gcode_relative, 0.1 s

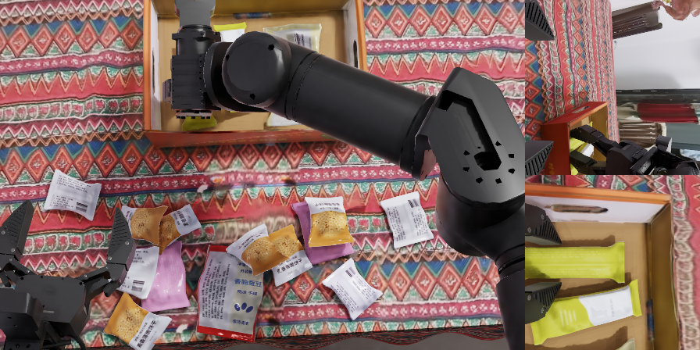R 539 86 27, 24 10 -96, -2 -99 -11, 47. L 374 240 118, 96 -13 -26, -14 -99 -2, 108. Camera 154 14 1016, 26 -1 -97, -5 -100 0

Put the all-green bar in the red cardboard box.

T1 G91 G1 X-0.5 Y0.7 Z-0.2 A0.0 B0.0 C0.0 S43.5
